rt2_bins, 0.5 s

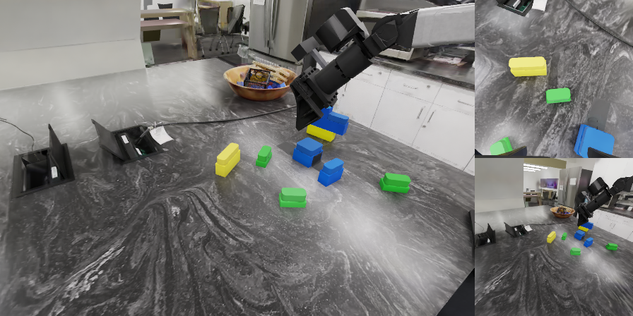R 446 -5 173, 64 2 -77, 4 -100 1, 74. Camera 288 568 460, 43 -69 -58, -84 -54 2

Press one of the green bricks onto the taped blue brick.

0 167 128 99 128 145 137 0
